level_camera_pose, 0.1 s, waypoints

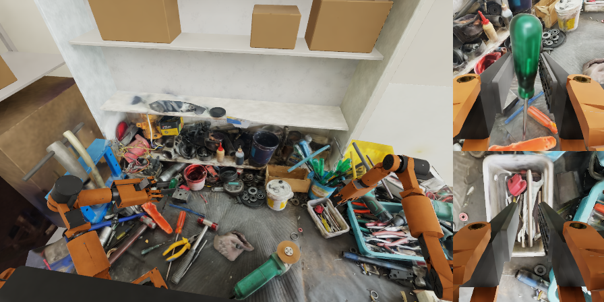R 467 780 499, -5 98 20, 97 0 23, 20. L -209 643 479, 64 55 54, 54 18 -82, 25. Base. Head 8 44. Camera 924, 0 69 72, 100 0 0
R617695375495598520597500523020 L448661370564555554554518418025 B500500500 E500500

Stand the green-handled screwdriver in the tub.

R617695375495598520597500522021 L446657374563549561563513424000 E499498
